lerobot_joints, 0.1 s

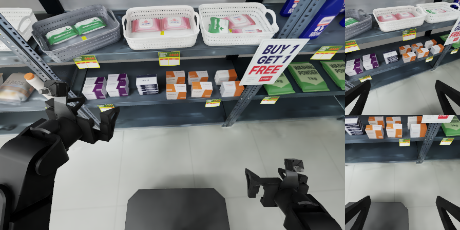R joints 45 8 -6 -126 -10 0 34, 297 -252 -20, 74 0 -67, 0 -100 0, 99. L joints -16 -17 8 134 26 -10 -53, 437 211 139, 87 -28 -41, -31 -95 0, 99. Torso joints 40. Base. Camera 219 25 466, 50 -1 -87, -1 -100 0
{"right_j1.pos": 45.2, "right_j2.pos": 8.0, "right_j3.pos": -6.4, "right_j4.pos": -126.4, "right_j5.pos": -10.3, "right_j6.pos": 0.4, "right_j7.pos": 33.9, "right_grip.pos": 99, "left_j1.pos": -16.2, "left_j2.pos": -16.5, "left_j3.pos": 7.6, "left_j4.pos": 134.4, "left_j5.pos": 25.7, "left_j6.pos": -9.6, "left_j7.pos": -53.0, "left_grip.pos": 99, "t1.pos": 40.0, "forward.pos": 0.0, "left.pos": 0.0, "turn_left.pos": 0.0}

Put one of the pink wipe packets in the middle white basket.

{"right_j1.pos": 45.2, "right_j2.pos": 8.0, "right_j3.pos": -6.4, "right_j4.pos": -126.4, "right_j5.pos": -10.3, "right_j6.pos": 0.4, "right_j7.pos": 33.9, "right_grip.pos": 99, "left_j1.pos": -16.2, "left_j2.pos": -16.5, "left_j3.pos": 7.6, "left_j4.pos": 134.4, "left_j5.pos": 25.7, "left_j6.pos": -9.6, "left_j7.pos": -53.0, "left_grip.pos": 99, "t1.pos": 40.0, "forward.pos": 9.3, "left.pos": -3.4, "turn_left.pos": -0.2}
